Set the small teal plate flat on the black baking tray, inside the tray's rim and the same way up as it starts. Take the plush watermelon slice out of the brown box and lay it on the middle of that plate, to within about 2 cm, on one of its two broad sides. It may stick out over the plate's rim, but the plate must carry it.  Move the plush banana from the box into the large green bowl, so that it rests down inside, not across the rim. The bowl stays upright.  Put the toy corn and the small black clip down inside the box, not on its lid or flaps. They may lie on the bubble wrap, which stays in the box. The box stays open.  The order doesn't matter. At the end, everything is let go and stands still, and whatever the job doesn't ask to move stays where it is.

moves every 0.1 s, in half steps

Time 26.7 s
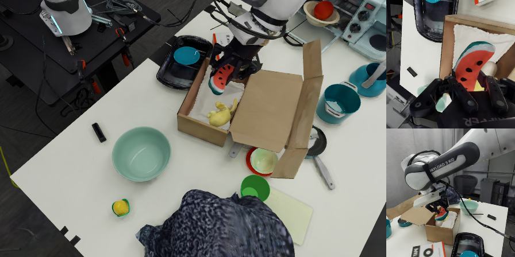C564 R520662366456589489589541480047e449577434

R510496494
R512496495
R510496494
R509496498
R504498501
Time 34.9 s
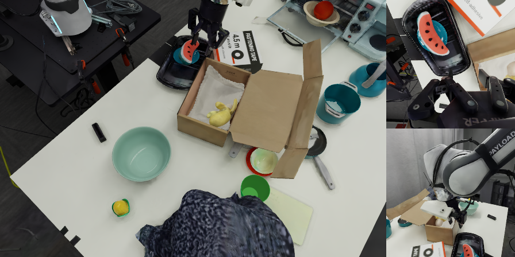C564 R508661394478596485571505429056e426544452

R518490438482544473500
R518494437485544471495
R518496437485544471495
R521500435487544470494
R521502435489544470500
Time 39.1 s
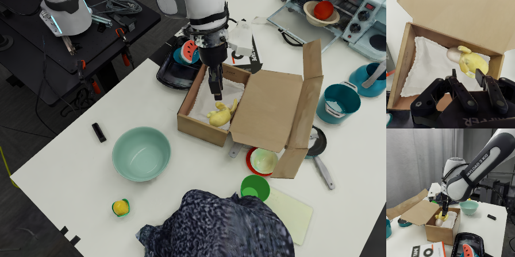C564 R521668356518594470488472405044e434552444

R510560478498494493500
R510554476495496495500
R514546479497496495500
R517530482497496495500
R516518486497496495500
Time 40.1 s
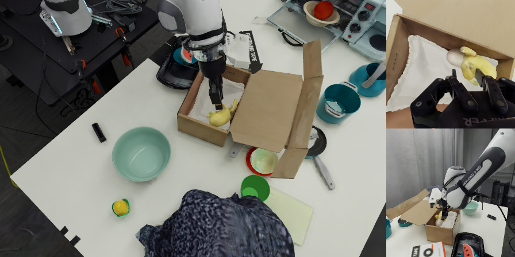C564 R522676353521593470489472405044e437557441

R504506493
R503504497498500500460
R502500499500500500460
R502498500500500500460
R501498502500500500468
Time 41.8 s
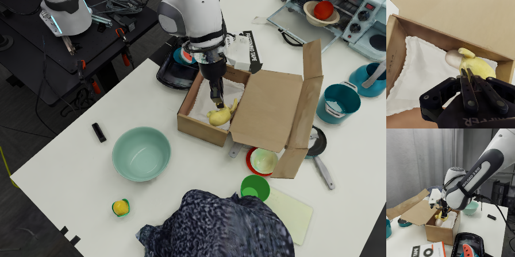C564 R523676352522592469489471405007e437557440

R465402516
R466366518
R470350521
R471350526
R469396523505500505493
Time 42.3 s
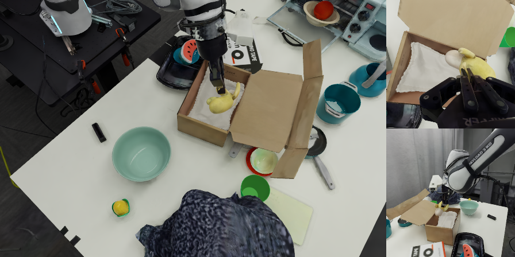C564 R522654352525592468490470405007e429548444

R470442521503502505493
R473482516502504507493
R476502513500504506493
R479504509500504506493
R482500508500504506493
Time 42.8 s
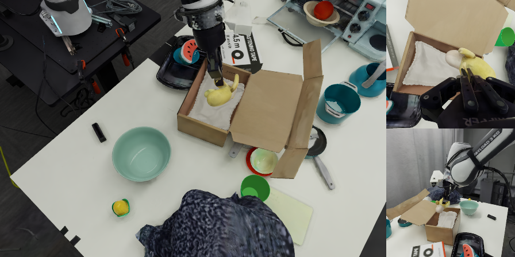C564 R520650354524592469490471405007e425545445

R486494505
R491492504
R495492505
R497494503
R498498501
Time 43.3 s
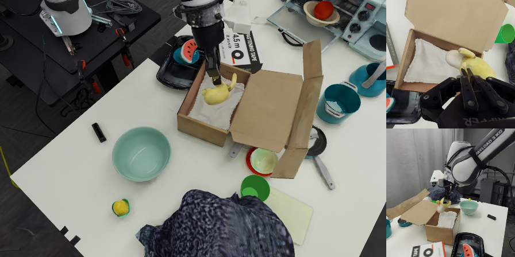C564 R518649354522593469489471405007e424544446

hold
hold
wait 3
R478496480500488506493
R456490462501476513493
R456488462501476513493
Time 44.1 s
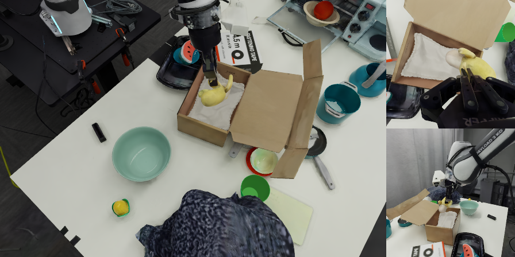C564 R515649352520593470495471404007e423543445

R446482451503470513493
R445480449505464514494
R455484458505466514494
R453484451507464512494
R451486450507462512494
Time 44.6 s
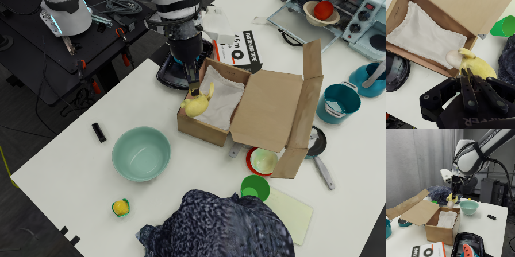C564 R502647343515596475516473405007e418542441

R462488455508466510494
R458490452508464510494
R457492450510460511494
R466494456510464509494
R461500449510464509494
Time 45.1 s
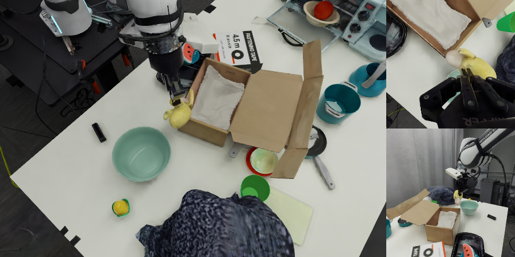C564 R490645335510598481538479410007e416542437

R458508444510460509494
R468512448509466506494
R465524442511464507495
R464534437510460509495
R473536444511464507495
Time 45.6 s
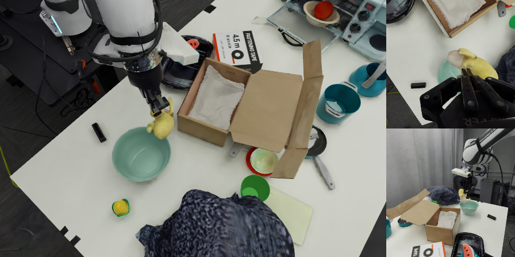C564 R478646327505599488558487420005e415544432

R472544439511462507495
R470550439513460507495
R477546445511464505495
R474552440512464503495
R472558439514462503495
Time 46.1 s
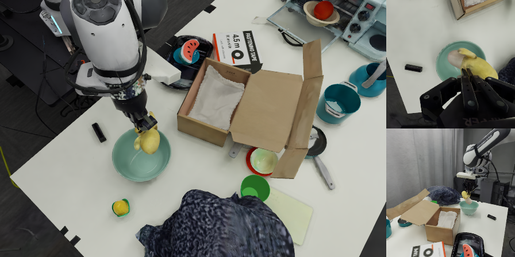C564 R467652319500600494575496434005e416548425

R479552445512466501495
R490570452508476500495
R500578461507486498495
R508584469505492495495
R515564473501494494495
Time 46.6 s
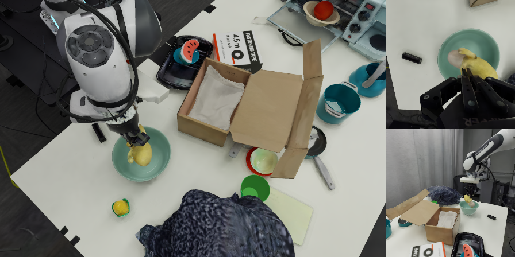C564 R461663315497600499581502442005e418554418

R519558474500494492495
R520550476500496492495
R522548479500496492495
R520546478500496492495
R520542476498498491495
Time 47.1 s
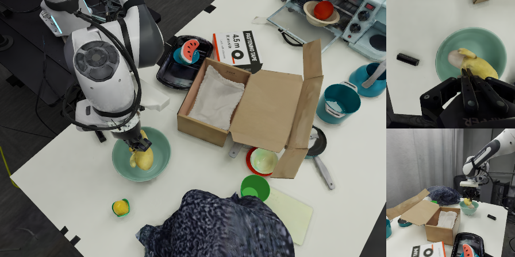C564 R461669314497600500582502443005e420557416

R518540478498498491495
R518538478498498491495
R518538480500498492495
R517538482500498492495
R517536482500496492495
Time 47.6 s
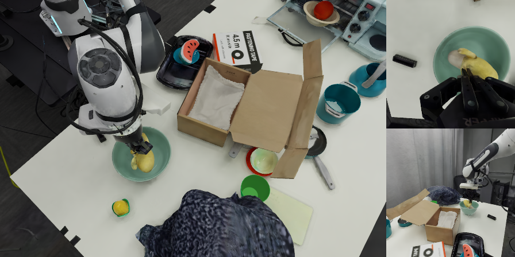C564 R462673314497600500582502442005e421558415

R518530480498496491495
R518524480498496491495
R517520482500498492535
R517518482500498492535
R515518481500498492533
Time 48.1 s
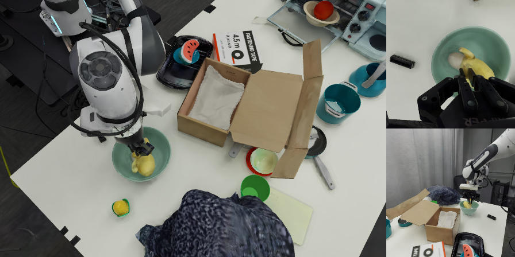C564 R462674314499600500582501443020e421559414

R513518483500498494524
R508514485499498498515
R506508491498500500507
R505502497
R504498501
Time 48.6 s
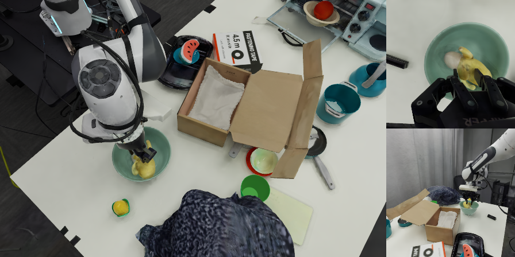C564 R464677311501600499583499444040e422561413

R501496502
R499496504
R499496504
R497498503
R497498503
R497498503
R497498503
R497498503
R497498503
R497498503
R497498503
R497498503
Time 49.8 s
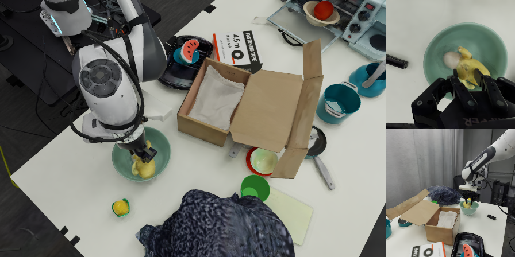C564 R464676311501600499582499443039e422561413

R497498503
R497498505
R497498505
R499500506
R499498504
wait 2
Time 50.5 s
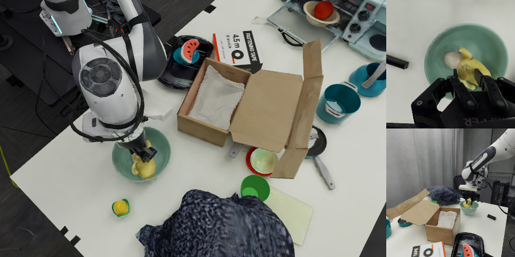C564 R464676312500600499582499443039e422561413

hold
hold
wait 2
R499464496
R498428493
R488428466493492504508
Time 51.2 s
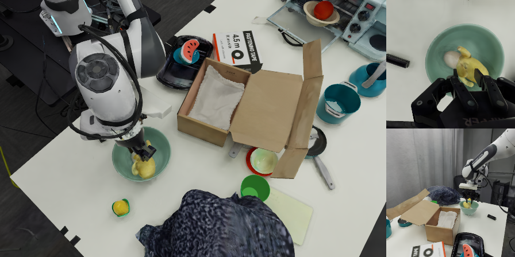C564 R464672311501600498582498443040e421560414

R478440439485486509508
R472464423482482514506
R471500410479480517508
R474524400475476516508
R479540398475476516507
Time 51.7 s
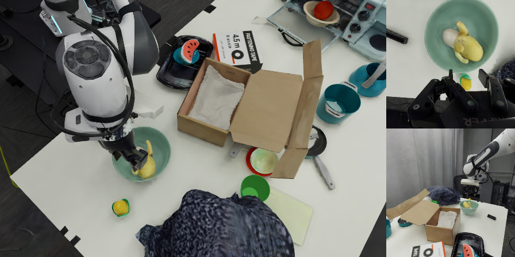C564 R459665300496599486587496450056e420559414

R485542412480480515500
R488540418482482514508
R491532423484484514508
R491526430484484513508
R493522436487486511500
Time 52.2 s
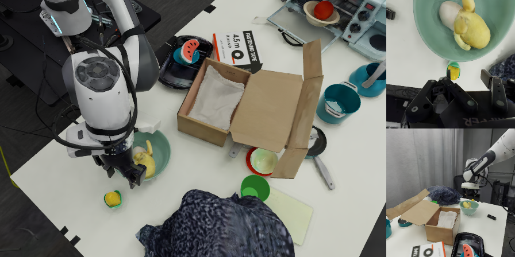C564 R456670291491597476590498457064e423565410

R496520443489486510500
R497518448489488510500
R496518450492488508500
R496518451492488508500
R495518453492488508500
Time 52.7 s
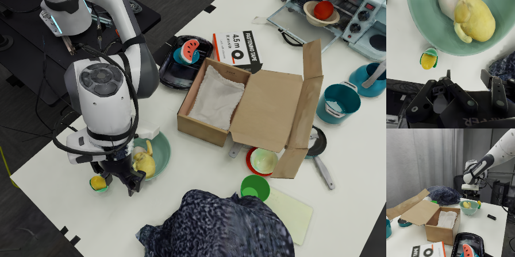C564 R455672286489595472592499460064e424567409

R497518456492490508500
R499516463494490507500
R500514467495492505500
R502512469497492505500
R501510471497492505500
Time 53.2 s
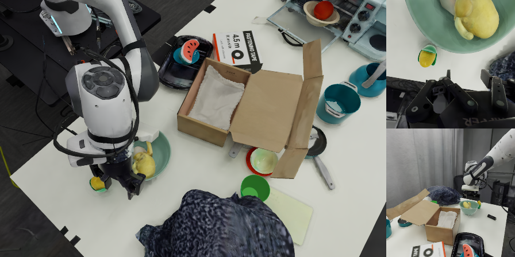C564 R454673285488595470592499461064e424569408

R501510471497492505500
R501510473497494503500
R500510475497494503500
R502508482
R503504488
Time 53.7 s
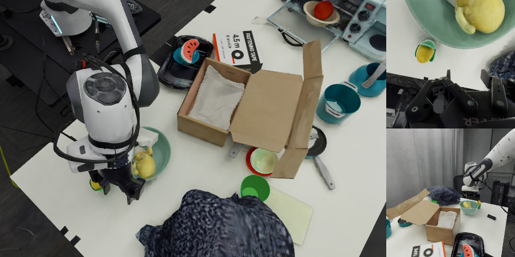C564 R454674281487594468593501464064e425571407

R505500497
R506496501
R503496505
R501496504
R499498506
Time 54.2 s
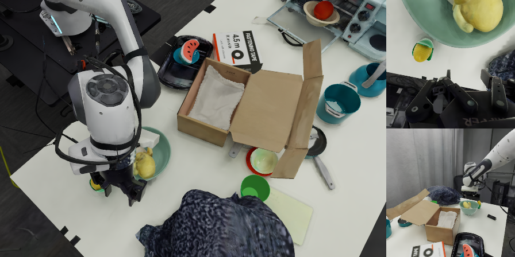C564 R455674280487594468593500464064e425572406

R499498506
R499498506
R499498506
R499498506
R499498506
R478486523500506498500
R457476541502512499500
R438474558502518500500
R429476569500520500500
R435482570500520500500
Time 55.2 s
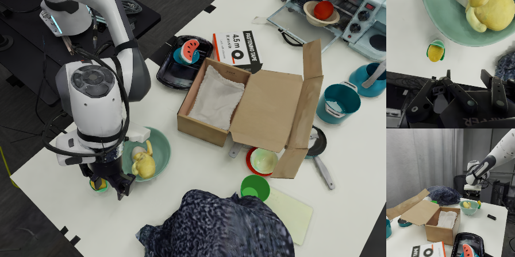C564 R447671285486594469591500459064e423566409

R451490564500516500500
R459500556500514500500
R466506545498514500500
R468508537498514500500
R469508531498512501500
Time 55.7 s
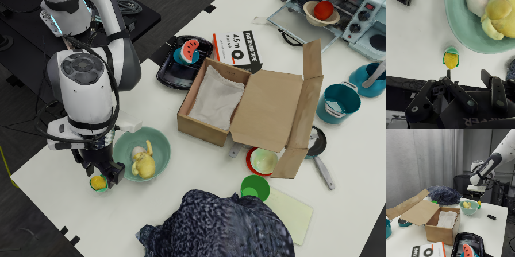C564 R441672293484594471588501453064e421560413

R473504526498510501500
R478502523498510501500
R478500521498510500500
R478500521498510500500
R481500518498508500500
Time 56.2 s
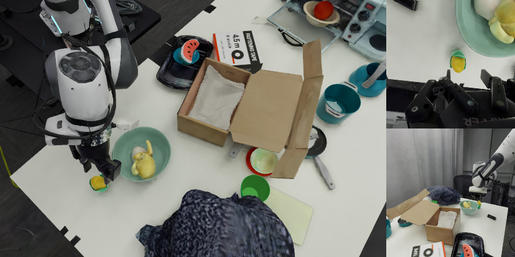C564 R438674296483594472587501451064e421559415

R484498514498508501500
R489494512498506501500
R492494508496506501500
R492492506496506501500
R492492506498506501500
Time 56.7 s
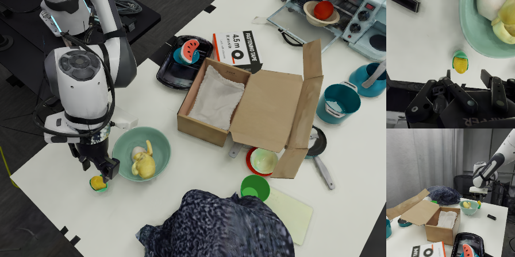C564 R437674297483594471586501450064e421558415

R493494504
R497496503
R498498501
hold
hold
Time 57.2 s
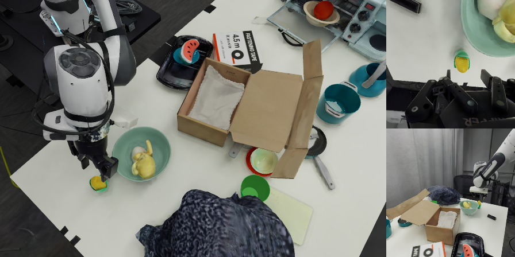C564 R436674297482594471585501448064e421558416

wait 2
R494528490
R488556482
R489562479
R488574472
R492576467
R497572464
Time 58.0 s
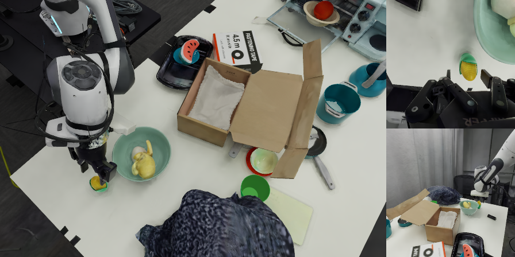C564 R433682297480594472585502448064e422561413

R500566461
R505550464
R510534468
R513522472500500494500
R515516475500500494500
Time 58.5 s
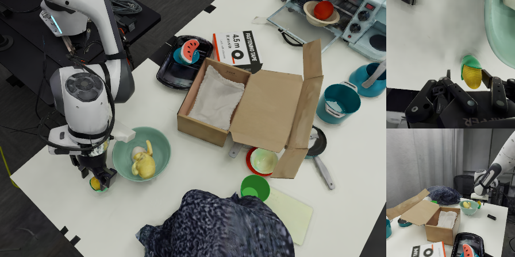C564 R431688295480594472585503448064e423565410

R514516479500500494460
R511516480500500494460
R509516482499498496460
R504512484499498498460
R502508490500498500460
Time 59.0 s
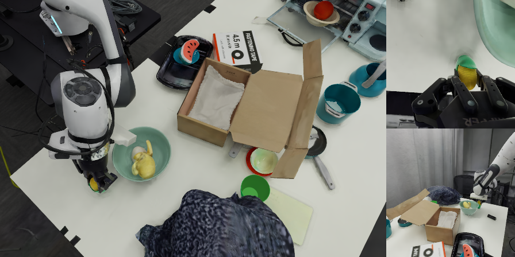C564 R433689292482594471585500448036e423567408

R500506498500498500464
R501506504502498500464
R500506506502500500464
R499506506
R499506506
R499506506
R499506506
R499480506
R499456506
R500426506
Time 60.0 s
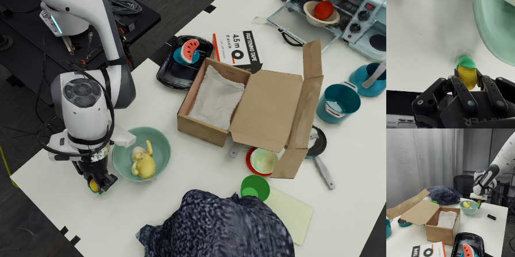C564 R433688291482594471586500448036e423567408

R500396506
R498402508
R494418509
R491444512
R488462514
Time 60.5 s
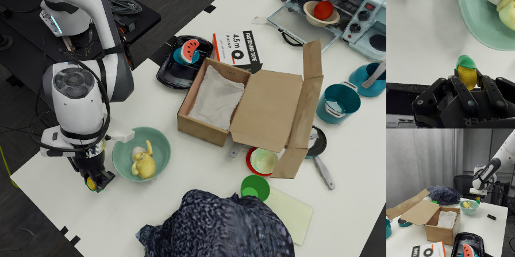C564 R434679291484594471585499448036e421563410

R488470514
R488470514
R489472512
R491476512
R493484511
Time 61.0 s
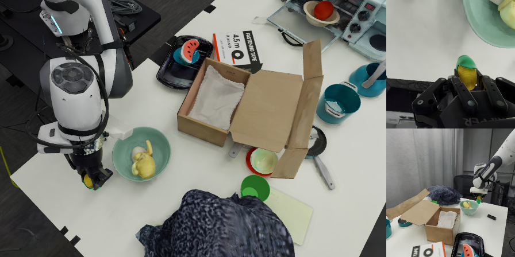C564 R433676292482594471586501448036e421561412

R496494507
hold
R500504498
R503504497
R503504495
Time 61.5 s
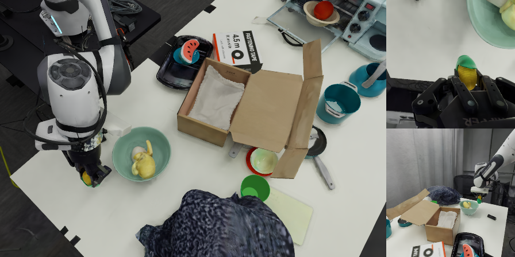C564 R433675293482594472586501448036e420560413

R503504495
R501504494
R501504494
R501504494
R501504494
R501504494
R505476520507498498490
R511450546514496493490
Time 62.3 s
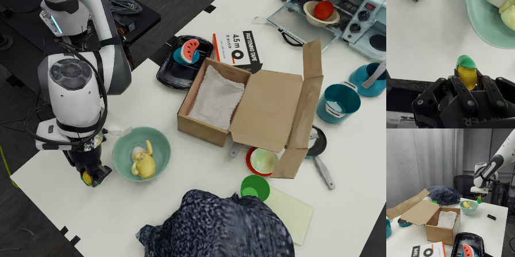C564 R433675293482594473585501448036e420559413

R523420580523496489490
R532396609531494485490
R542398620531492483490
R546414619529490483490
R547432615527490482490
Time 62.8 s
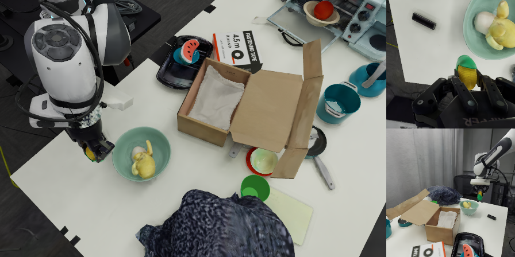C564 R439660307487598486586504449036e414550420

R535458589522492485490
R542472585522494485490
R551476585523494483490
R562476590525494484490
R554478573520494485490
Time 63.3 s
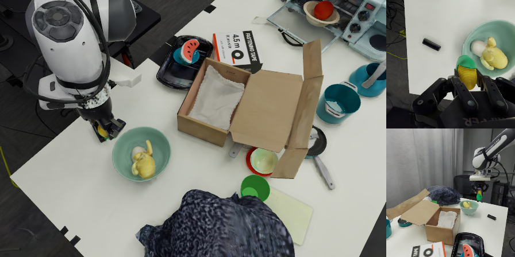C564 R446655320492600497587506451036e411545425

R560480573520494485490
R566484574521494483490
R575484579523494481490
R562486563520494485490
R565486560520494485490
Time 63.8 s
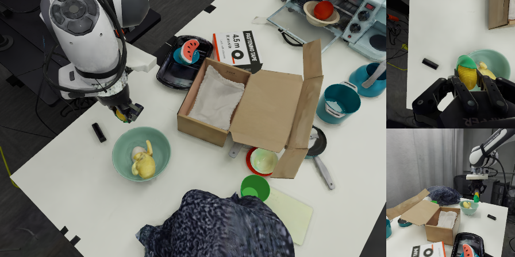C564 R457655332497600508588506453036e411544427

R572486559521494483490
R583486562523492481490
R570488549518494484490
R575490546520494485490
R581494545520494485490
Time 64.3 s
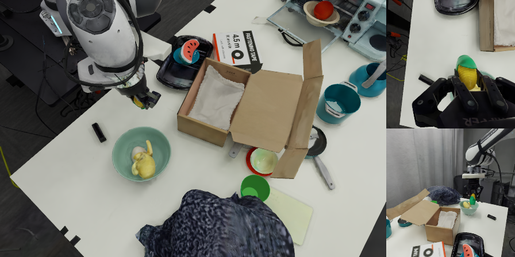C564 R468654342503598518589506455036e412544428

R591498548523494483490
R577500536520494486490
R580502535520494485490
R586504534520494485490
R597502539523494483490
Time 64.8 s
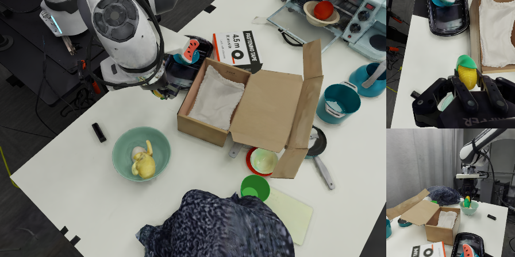C564 R481654350508596528590505457036e416547426

R581502529518494484490
R584502527520494485490
R588502527521494483490
R600502529523494481490
R583500521520496485490
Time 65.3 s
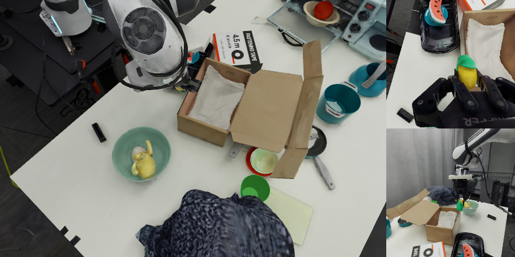C564 R495656357512592538591505459036e421552423

R586502520521496483490
R590502521523496483490
R601502526523496481490
R584500519521498483490
R584512519518498484490
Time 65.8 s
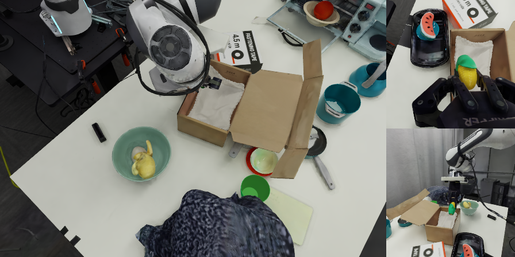C564 R508658362517587547592503462036e426559419

R585522522518498486490
R583524521516500487490
R568546517513500489490
R550558513510502492490
R537562507508502492490
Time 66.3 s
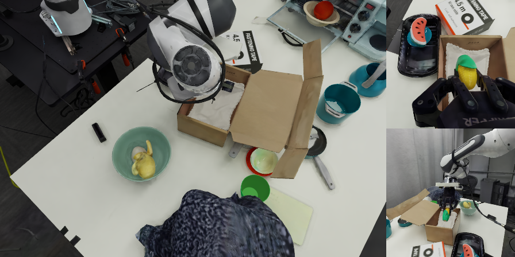C564 R517667367518583552593503463036e431567416

R531542502504504491490
R529534499502502490490
R527526499503502488490
R527524499503502488490
R527524499503500488490
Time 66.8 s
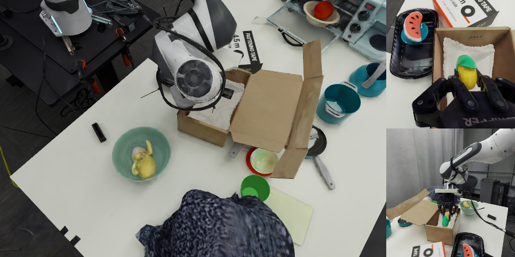C564 R518675367517583553592505462036e433571414

R525520498503500488490
R525518498501500488490
R525514498501500488490
R525514498501500488490
R525514500503500488490
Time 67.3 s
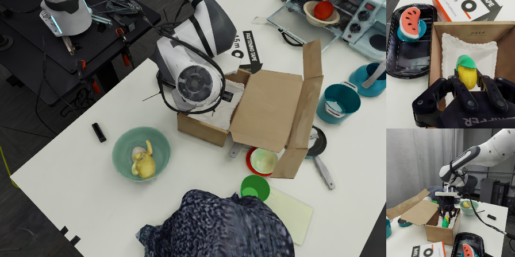C564 R518679368517583553593504463036e434573414

R525512500503500488490
R523506500503502488490
R523502498502502490490
R523498498501500490521
R523496498501500490521
